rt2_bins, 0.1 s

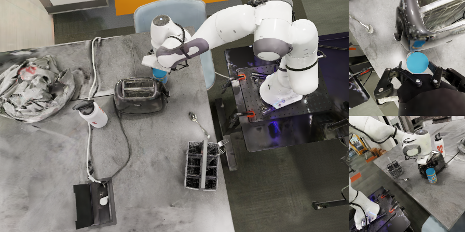R 566 -187 126, 8 18 -98, 88 -47 -2, 88. Camera 602 407 1423, -5 -26 -97, -98 17 0

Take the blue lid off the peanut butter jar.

0 128 128 128 128 128 128 0
